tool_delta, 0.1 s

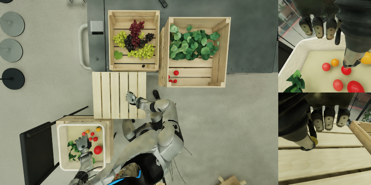R -63 822 -119, -4 99 -15, -96 1 29, 12, tips -22 78 138, -23 107 141, -20 81 88, -31 82 80, -48 89 77. L -359 717 -401, -7 97 -21, -50 15 85, 46, tips 4 63 143, 3 125 144, 11 84 89, 24 88 82, 39 94 78. Camera 987, 0 99 -10, 100 0 0

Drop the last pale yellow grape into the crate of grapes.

R501502498499500499488r500500500 L500500500500500500503t500501500i500499500l500500500
